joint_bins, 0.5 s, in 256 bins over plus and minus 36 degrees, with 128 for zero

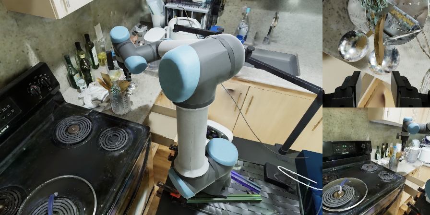R joints -222 -81 106 -131 -99 -71, 319 501 453, 31 11 -94, 83 46 33, 30. Camera -482 92 1109, 68 20 -71, 28 -96 0

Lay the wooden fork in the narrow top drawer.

161 172 95 158 55 173 90
